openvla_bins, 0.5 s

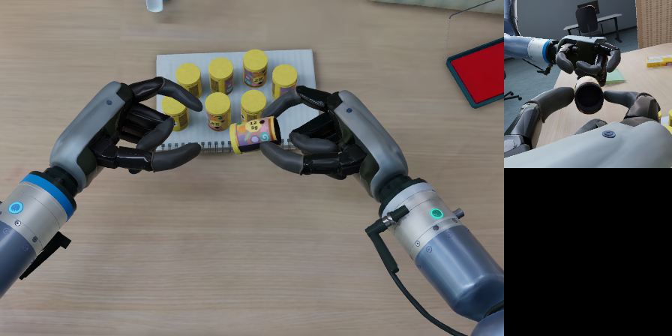R 13 -34 759, -100 -1 5, 4 -80 60, 30, tips 15 57 144, 12 122 144, 1 82 87, -17 76 79, -36 79 73. L -58 -40 758, 98 -13 -14, -2 -78 63, 48, tips 12 44 143, 14 128 145, 21 79 98, 37 78 84, 54 84 80. Camera 879, 1 -41 -91

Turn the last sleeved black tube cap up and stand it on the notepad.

121 123 126 116 82 161 66 128 128 128 128 128 128 128 128 128 128 128 128 128 128 128 133 127 126 121 155 107 148 128 128 128 128 128 128 128 128 128 128 128 128 128 128 128
